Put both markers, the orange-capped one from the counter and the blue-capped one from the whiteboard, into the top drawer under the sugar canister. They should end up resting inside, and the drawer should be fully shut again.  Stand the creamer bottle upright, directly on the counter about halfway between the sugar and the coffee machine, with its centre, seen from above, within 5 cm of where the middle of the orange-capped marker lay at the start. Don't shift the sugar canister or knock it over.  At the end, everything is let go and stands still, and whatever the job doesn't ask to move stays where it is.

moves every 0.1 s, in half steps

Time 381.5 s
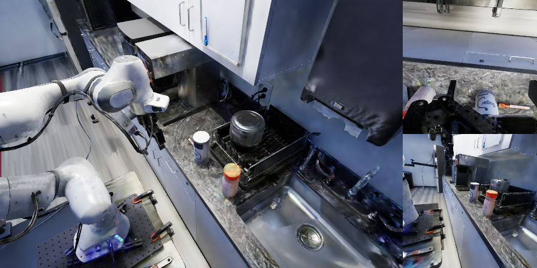C545 R454659396511599495442510580088e360591316

R496526514500486502494
R492554525500474502494
R491562529499470504495
R486576536499464504495
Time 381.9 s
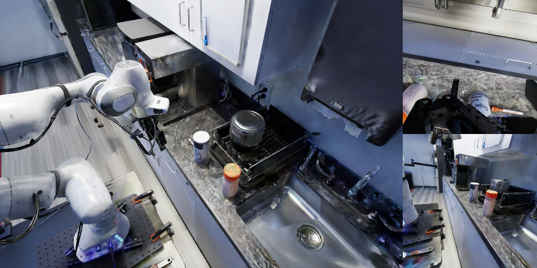C545 R453665399511599496434511574081e362590315

R486580540499460506495
R488570537499464506495
R486574538499462506494
R487576543501458506494
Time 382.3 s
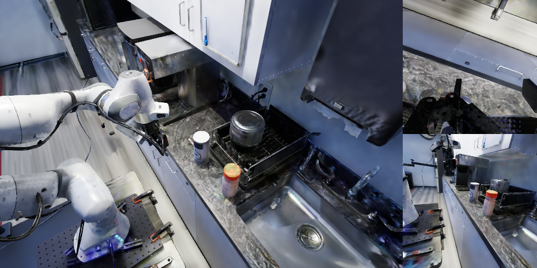C545 R452676404511599497421510561073e368586316

R488568537501462506495
R486574538501462506494
R486578540501460508494
R488568537501464508494
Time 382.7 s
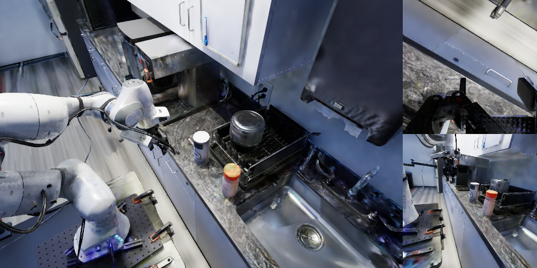C545 R450686409510600498411510544065e375582320

R488574539501462508493
R487578543501460508495
R490570539501464508495
R488576539499462508494
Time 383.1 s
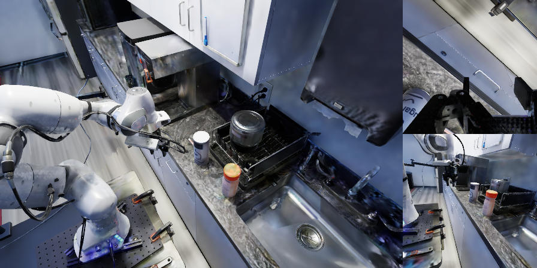C545 R448697414508600499404507527059e383577326

R490580541499460508494
R492570537499464506494
R492578537499464506494
R492582539497460504494
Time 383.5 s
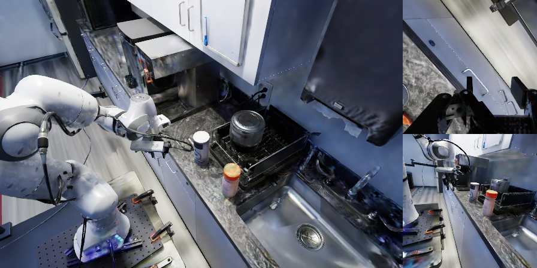C545 R446707419505600500401505509049e392574336

R497568534498466502495
R496574536496466497495
R499578542497464495495
R500560538497472495500
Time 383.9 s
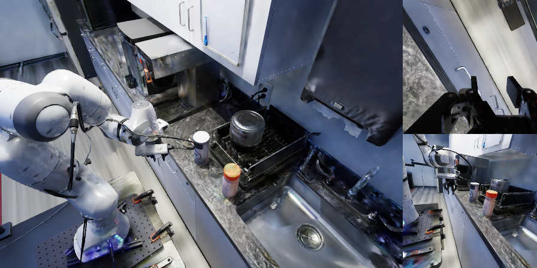C545 R445718423507600500400507493041e400573348

R497566542495472493494
R499572544494470489494
R503580547495472481495
R503588547495474479500
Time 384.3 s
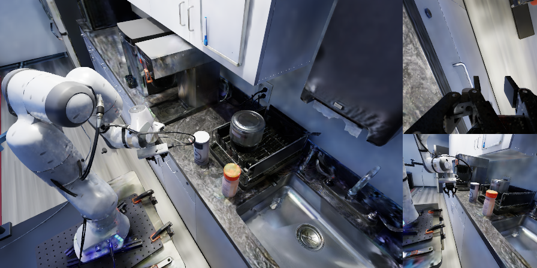C545 R444727427515599499404514477035e408574360

R505588545494478475500
R507588548494482471500
R513586549496486463500
R519582546497492457500
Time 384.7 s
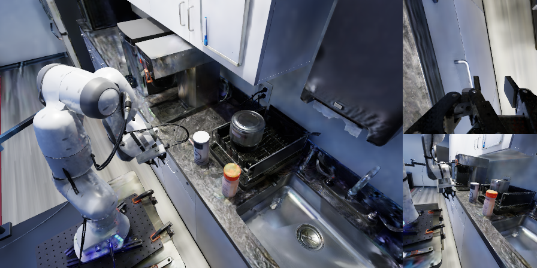C545 R443739430530595498410527466035e418580374

R522576544496494451500
R522570544498496445500
R522564542498496447500
R518556539501498452500
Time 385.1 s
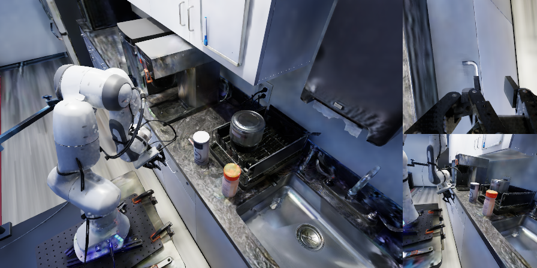C545 R445748433552585497421547462035e419587388

R517548535500498460500
R516534529502498472500
R514526526502498476500
R515520523501500478500
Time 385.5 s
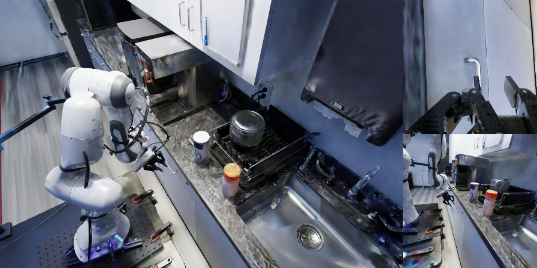C545 R446754436564577496428558461035e418594398

R515518523501500478500
R509518522501498478500
R507520521503498480500
R505520519503498480500
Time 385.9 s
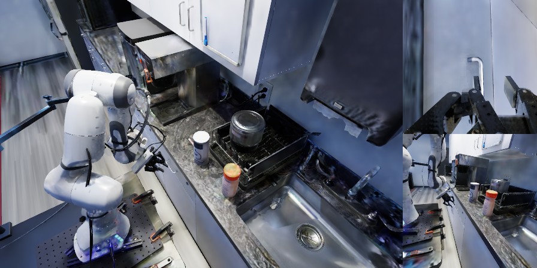C545 R447756437570571496434564460035e416598403

R505516517502498484500
R506510515502498488500
R506504515503498492500
R508498513503498492500
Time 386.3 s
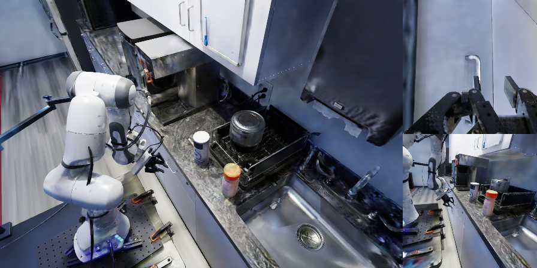C545 R447758437573568496436566460035e415601406

R508496513503500494500
R506496511503500494500
R504498511
R501500506
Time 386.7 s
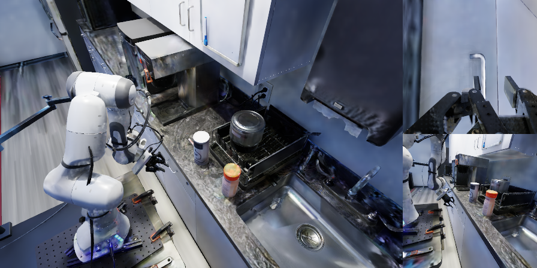C545 R448758439575567497438568461035e415602406

hold
hold
hold
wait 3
R514510498
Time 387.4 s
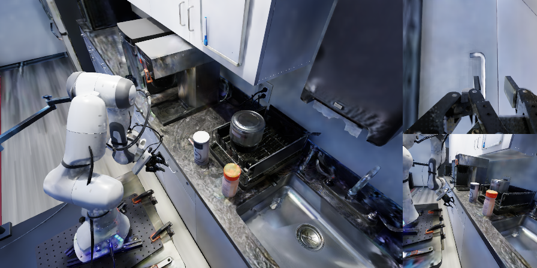C545 R448758439575566497438568461035e415602407

R529522498
R539530498
R545534497
R539532496
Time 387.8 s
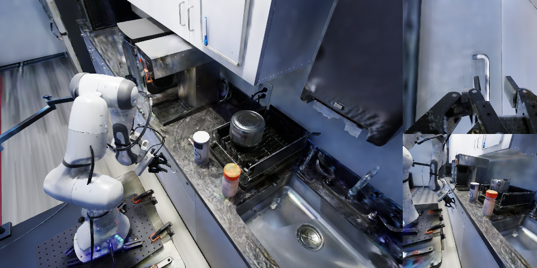C545 R452760439576565498440569460035e416604408

R531528497
R519522497
R513516496
R509510497
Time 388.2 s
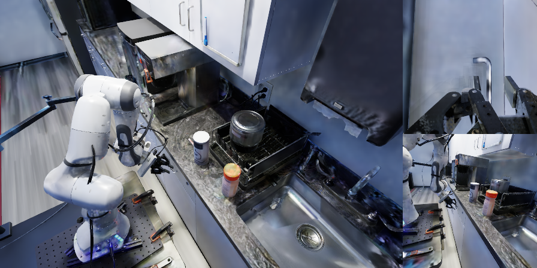C545 R454763439576565498440569460035e418607410

R507508497
R507506495499502504464
R507506495499502504464
R507506495499502504467
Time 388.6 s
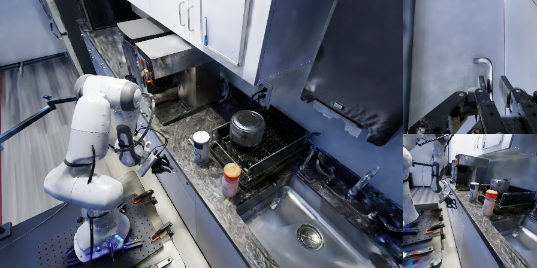C545 R455763440576564498440570461019e418607410

R505508497499500506476
R495512491499500506486
R495512491497500506488
R473512478498496516488
R451512464496494524488
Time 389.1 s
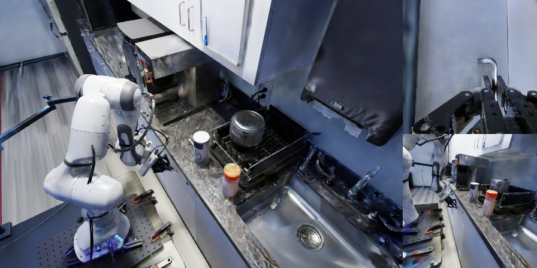C545 R456762440576565498440570461012e418606409

R430512453495490532490
R410510439492490537490
R401510434492488537490
R397510431490488537490
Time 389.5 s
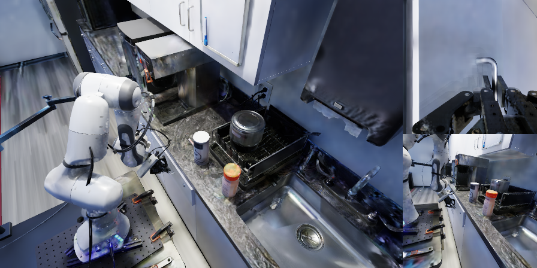C545 R450762437568574501433562459013e420602406

R406508439491488531490
R418508445492490527490
R434506455493492521490
R447506463493494517490
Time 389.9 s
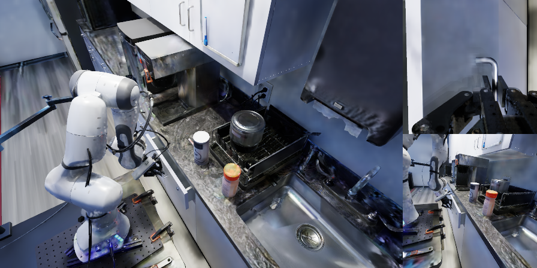C545 R442763432560580502429555456014e419599403

R460506471494494513490
R467506477495494509490
R471506479495496509490
R471506479495496507490
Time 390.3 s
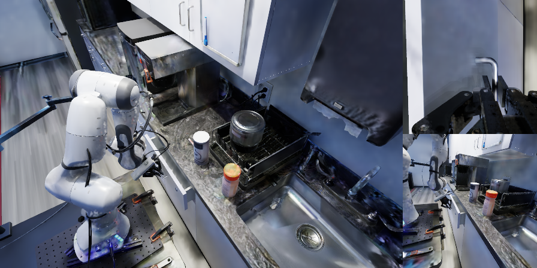C545 R441763431559581502428553456014e420598402

R471506479495496507514
R473506480495496507506
R459474479500510512506
R450440484508526513500
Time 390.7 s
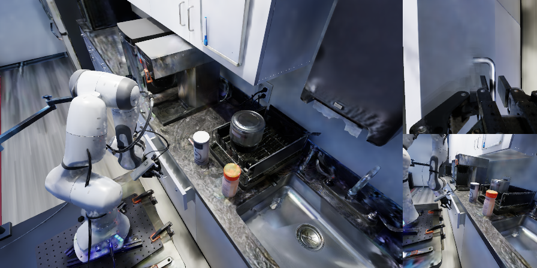C545 R439763430557582500425552458019e420597401

R449424488514540516500
R458412497518546515500
R473412504521548511500
R491414505521550509500
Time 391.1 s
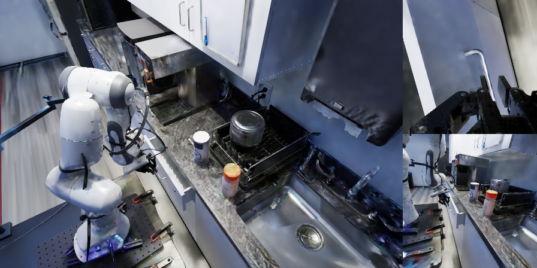C545 R432755431548588495414546480020e418591394

R497420506521552509500
R499424504521554509500
R499428504521554509500
R499430504521554509500
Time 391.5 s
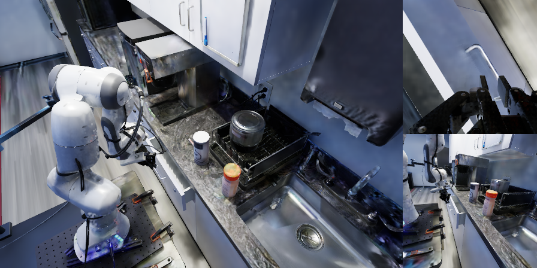C545 R432747434540591493409540507020e417585386

R501434506521556507500
R505438507519556507500
R511444510519556509500
R516448513519554509500
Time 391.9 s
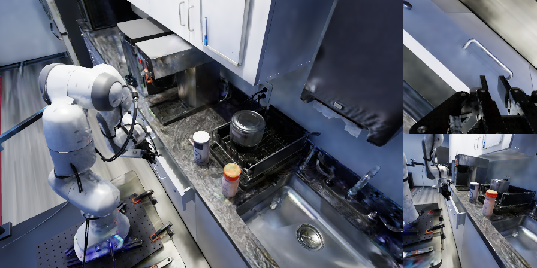C545 R433740437532594492412532536020e416581380

R526458516521554509500
R533464519519556509500
R539474522519552509500
R542482527515548508500
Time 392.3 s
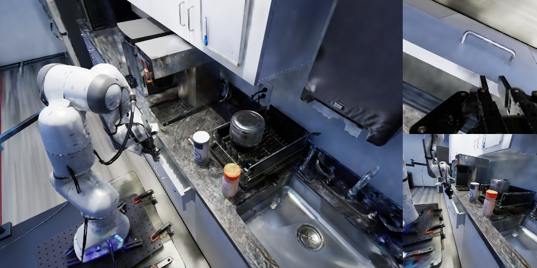C545 R437736441524597495423522559020e417580376

R542488527513540506500
R529492519507528505500
R522498518505524505500
R518500515503522505500
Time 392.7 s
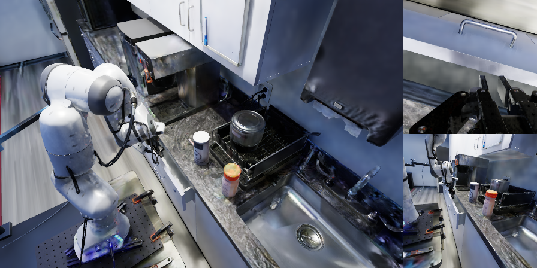C545 R442735444521598497431517571020e418580376

R518502515503520505500
R518502515504520503500
R518502515504518503500
R516502515503518505500
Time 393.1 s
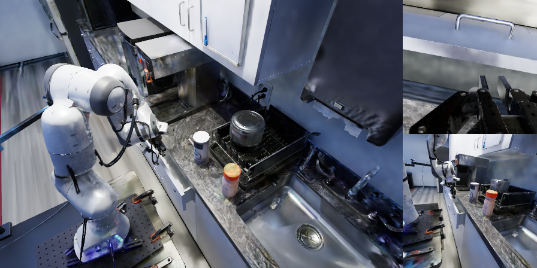C545 R445735446519598499437513576020e420581377

R516502515503518505500
R513502510502514502500
R509502507500510502500
R504502503498508502500
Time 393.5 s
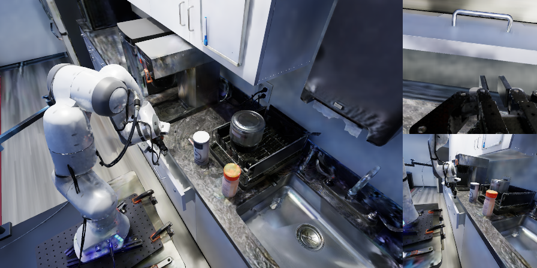C545 R446735447518598500440511579020e421581377

R502502502498506502500
hold
hold
hold
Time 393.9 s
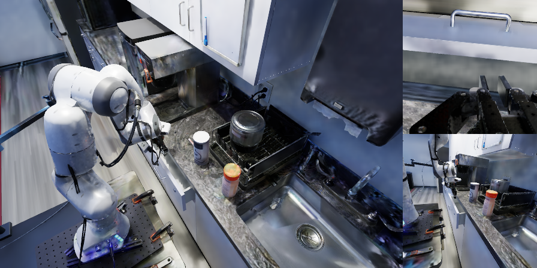C545 R446735447517599500442510581020e421582377

hold
hold
hold
hold
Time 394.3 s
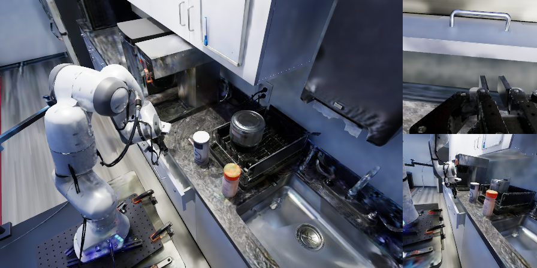C545 R447735447517599499443510581020e421582378

hold
hold
hold
hold
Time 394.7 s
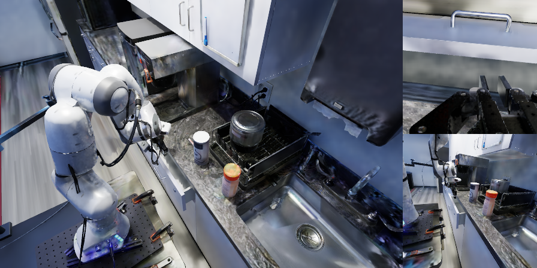C545 R446735447517599498442511581020e421582378

hold
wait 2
R502522500
R504548501
R500564500
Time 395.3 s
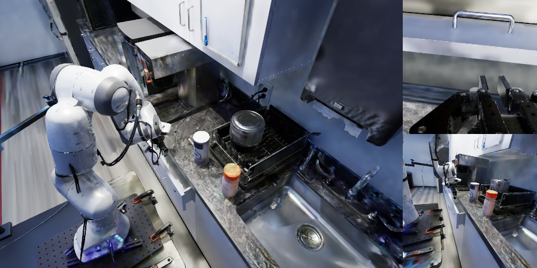C545 R447736447517598498442512580020e421582379

R495576503
R480564501
R468546495
R450526484
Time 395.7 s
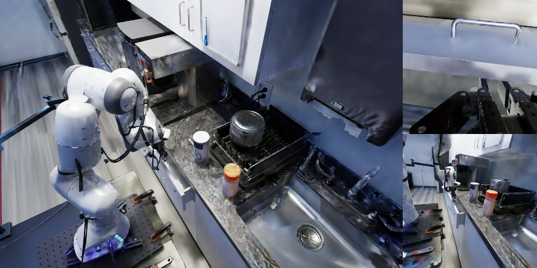C545 R445746445518598496442514580020e424586385

R435510474506500501500
R415504458506500501500
R394502443506500503500
R399500444505500505500
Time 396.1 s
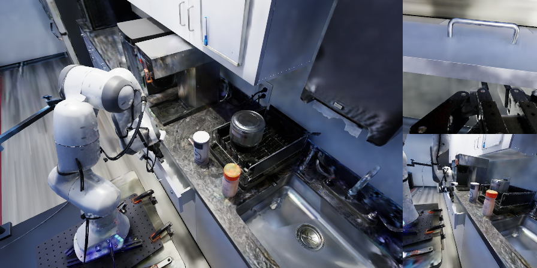C545 R440746442520598497442515580019e422586386

R404498442505500507500
R413498446505500507500
R430496455505502505500
R441494461505502505500
